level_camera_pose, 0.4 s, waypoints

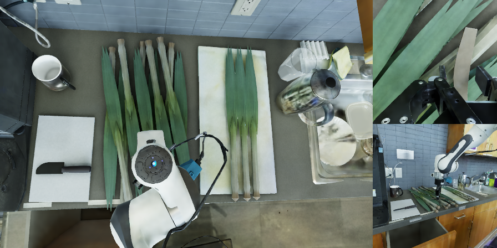R 8 816 9, 0 100 0, -64 0 -76, 44. Camera 998, 14 97 18, 99 -14 0
R502704252500600500436500424044

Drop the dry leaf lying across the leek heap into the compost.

R502704252500600500435500424005
